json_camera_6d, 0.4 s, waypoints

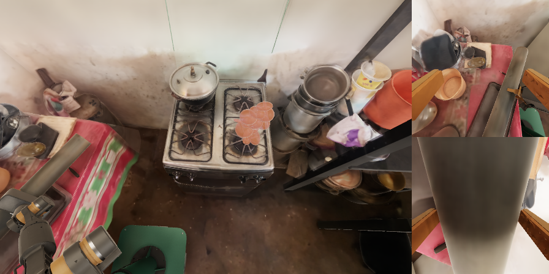R -733 245 713, -66 -5 75, -57 -62 -54, 72. L -898 117 410, 4 -40 92, 100 4 -3, 72. Camera 867, -2 -44 -90
{"right": {"position": [-0.733, 0.245, 0.713], "rotation": [-0.491, 0.785, -0.378, -0.573, -0.618, -0.539], "gripper": 0.072}, "left": {"position": [-0.898, 0.117, 0.410], "rotation": [0.028, -0.917, -0.398, 0.999, 0.043, -0.028], "gripper": 0.072}}

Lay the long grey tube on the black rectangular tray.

{"right": {"position": [-0.764, 0.291, 0.717], "rotation": [-0.456, 0.803, -0.384, -0.553, -0.594, -0.584], "gripper": 0.032}, "left": {"position": [-0.898, 0.117, 0.410], "rotation": [0.028, -0.917, -0.398, 0.999, 0.043, -0.028], "gripper": 0.072}}
